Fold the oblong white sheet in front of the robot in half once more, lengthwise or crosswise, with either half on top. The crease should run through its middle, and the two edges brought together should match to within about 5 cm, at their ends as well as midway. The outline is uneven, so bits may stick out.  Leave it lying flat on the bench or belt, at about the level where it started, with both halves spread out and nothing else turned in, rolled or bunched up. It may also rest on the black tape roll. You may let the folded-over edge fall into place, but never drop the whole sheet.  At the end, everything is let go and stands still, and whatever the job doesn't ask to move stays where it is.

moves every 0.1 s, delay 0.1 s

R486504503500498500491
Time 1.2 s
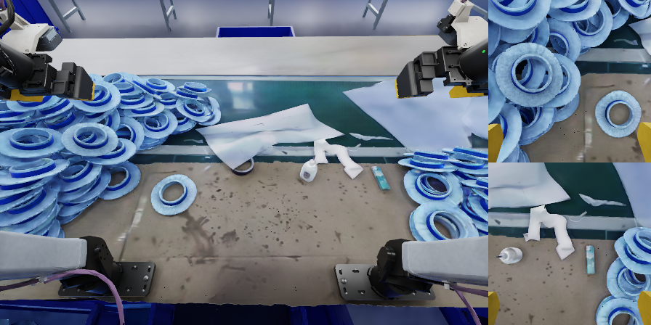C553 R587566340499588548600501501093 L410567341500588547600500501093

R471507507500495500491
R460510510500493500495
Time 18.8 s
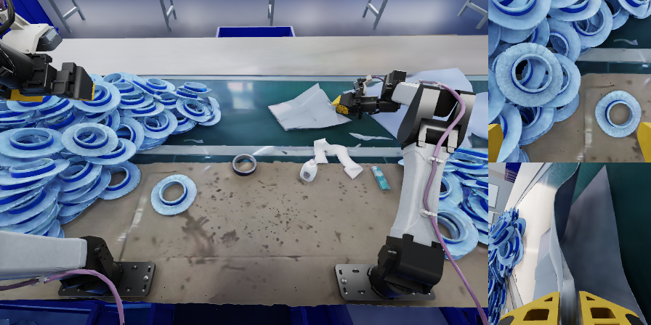C553 R583631417418535546546587516008 L410567341500588547600500501093

R499496501
R499496501
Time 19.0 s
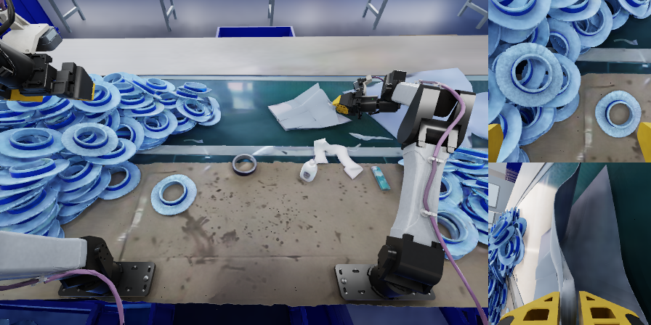C553 R582631417418535546546587516008 L410567341500588547600500501093

R499497501
R500497501
R500497501
R501497501
R500497501501500499521
R501497501501500499521
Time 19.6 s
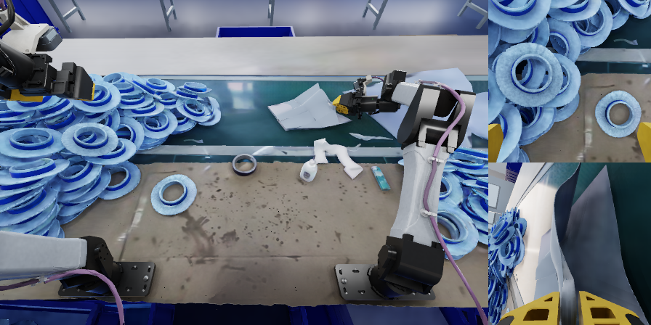C553 R582631417418535546546588516010 L410567341500588547600500501093

R500497501501500499516
R501497501
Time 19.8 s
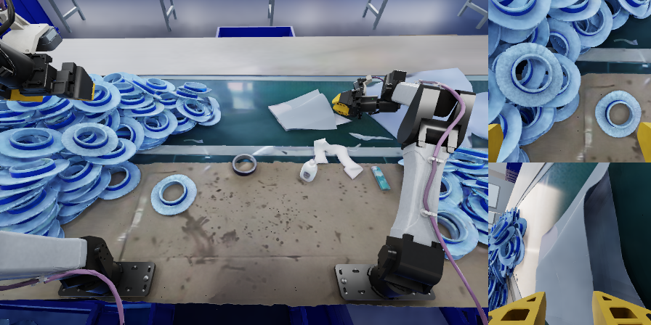C553 R582631417418535546546588516028 L410567341500588547600500501093

R501497501
R501497501
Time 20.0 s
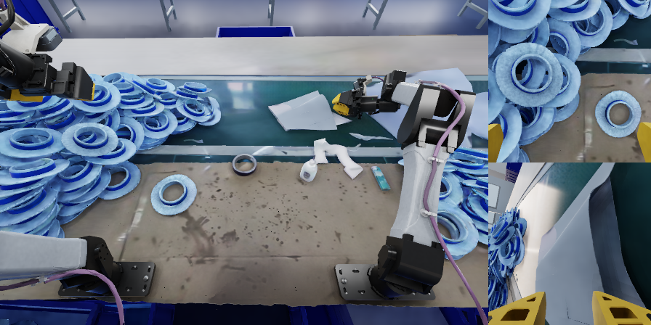C553 R582631417418535546546588516028 L410567341500588547600500501093

R513488494501500495510
R525479487500500491510
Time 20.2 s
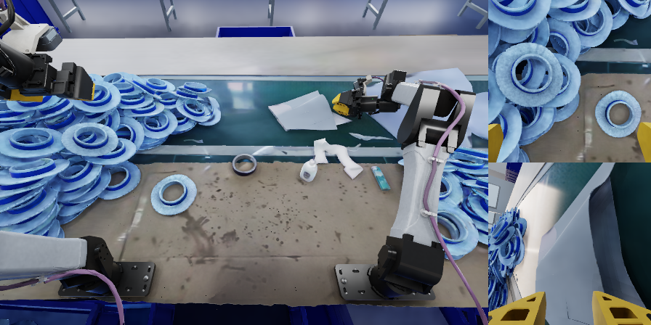C553 R582631417418535546546587516030 L410567341500588547600500501093

R533468480499501487515
R537460475499501485510
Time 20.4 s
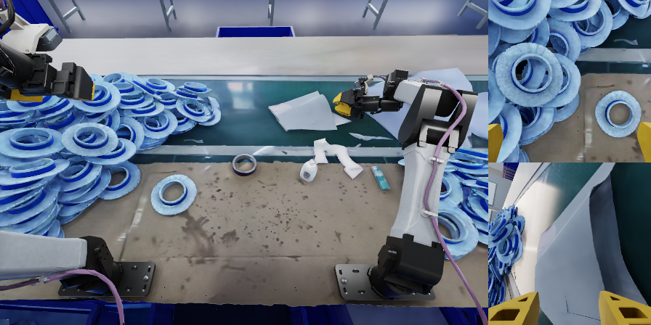C553 R585629416419537545549586517040 L410567341500588547600500501093

R529457469497501481517
R518453467496500478512
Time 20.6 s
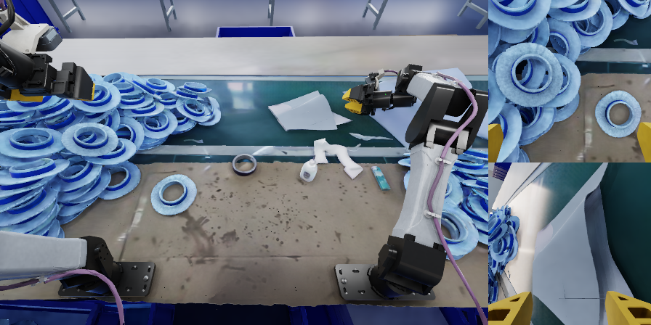C553 R592625413423543547555582516050 L410567341500588547600500501093

R510450466496500476518
R506451463495500475512
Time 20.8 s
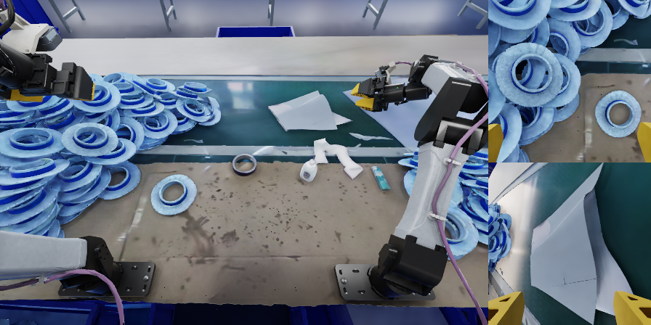C553 R596617409428550548564575516061 L410567341500588547600500501093

R505459461493501475518
R505465461491501475512
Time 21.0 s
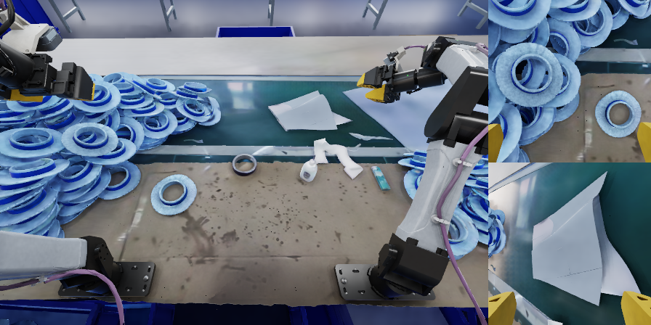C553 R597607405435558549573567517072 L410567341500588547600500501093

R505469461490501476518
R504469461490501476512
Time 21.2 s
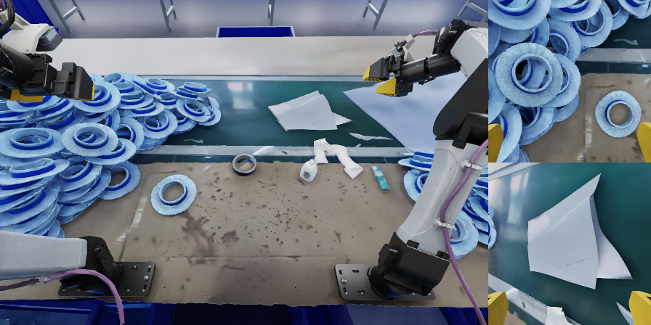C553 R598599401444566550580558515084 L410567341500588547600500501093

R502479470491500482507
R500486480494500488500
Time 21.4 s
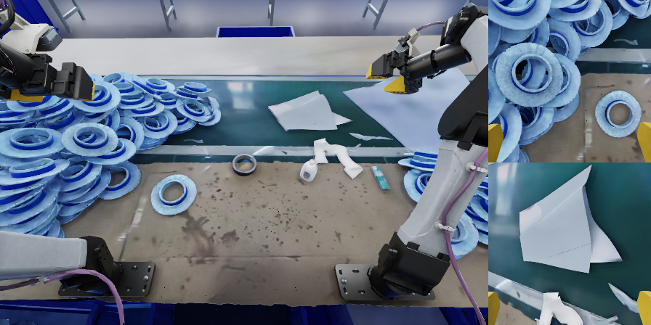C553 R599596396451573547586550512093 L410567341500588547600500501093

R499493488496500493500
R499499490496500496500
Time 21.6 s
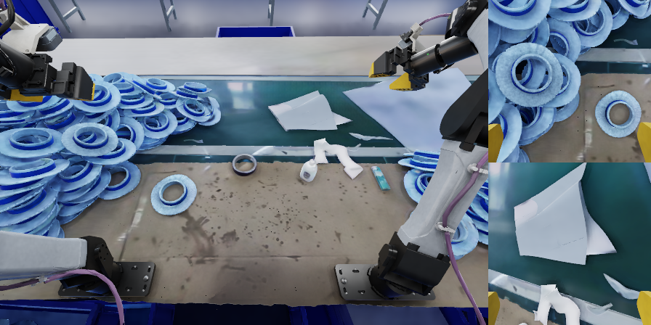C553 R600593394455576547588546511093 L410567341500588547600500501093

R497499491496499497500
R496498492497499498500
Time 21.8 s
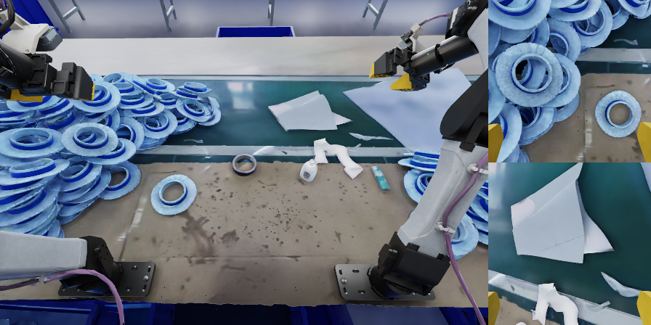C553 R600594394456577546589544511093 L410567341500588547600500501093

R496497493498499498500
R497495496
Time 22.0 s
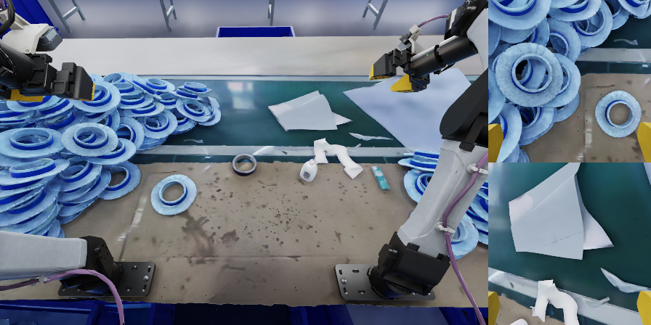C553 R600594393456578544589544510093 L410567341500588547600500501093

R499495498
R500498499
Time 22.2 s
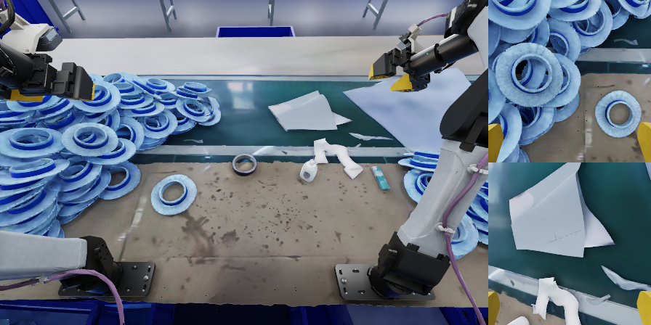C553 R599593392457579544590543510093 L410567341500588547600500501093

hold
hold
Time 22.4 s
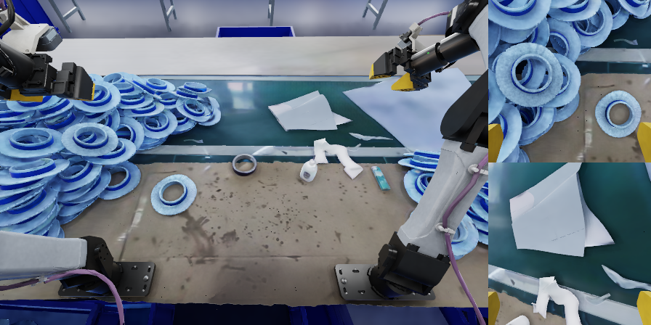C553 R599593392457579544590543510093 L410567341500588547600500501093

hold
hold
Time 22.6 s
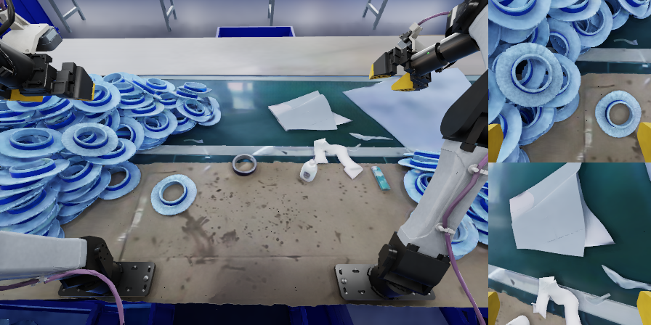C553 R599593392457579544590543510093 L410567341500588547600500501093

hold
hold
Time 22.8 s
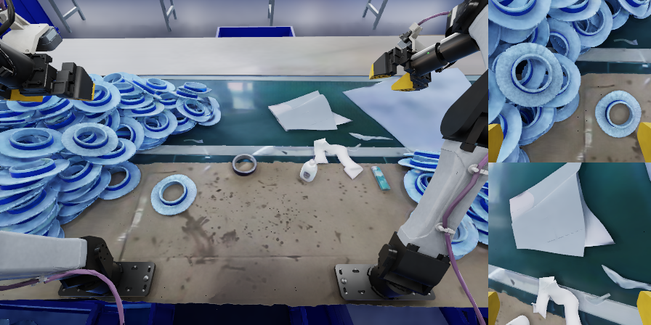C553 R599593392457579544590543510093 L410567341500588547600500501093

hold
hold
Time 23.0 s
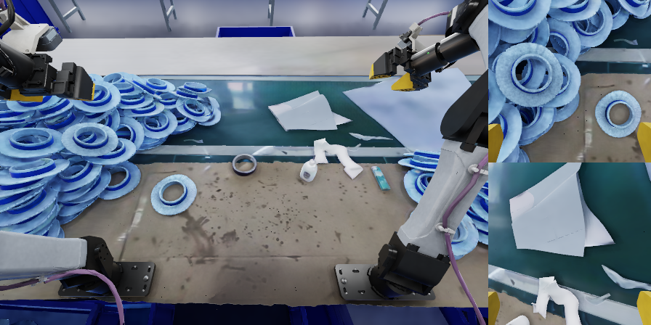C553 R599593392457579544590543510093 L410567341500588547600500501093

hold
hold
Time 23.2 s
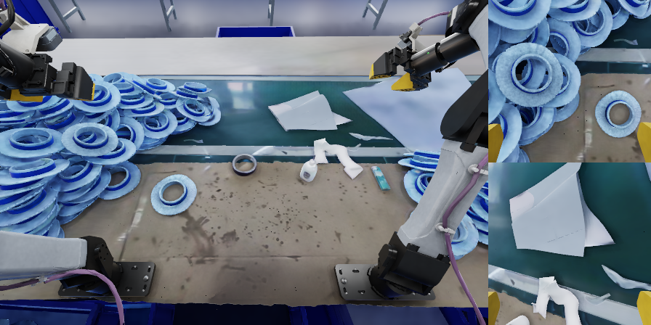C553 R599593392457579544590543510093 L410567341500588547600500501093

hold
hold
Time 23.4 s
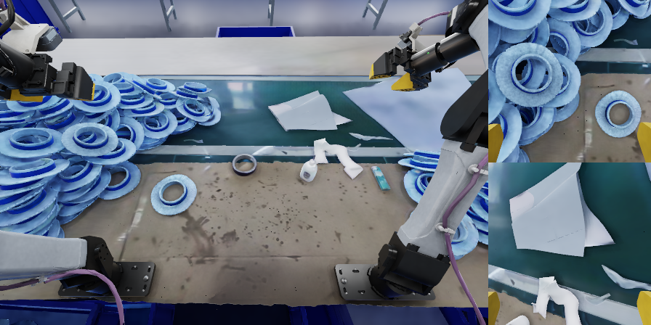C553 R599593392457579544590543510093 L410567341500588547600500501093

hold
hold
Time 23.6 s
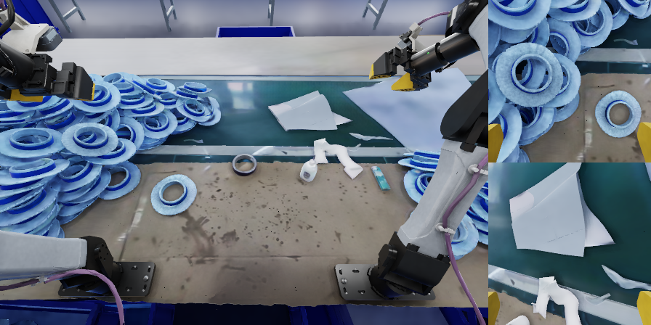C553 R599593392457579544590543510093 L410567341500588547600500501093

done
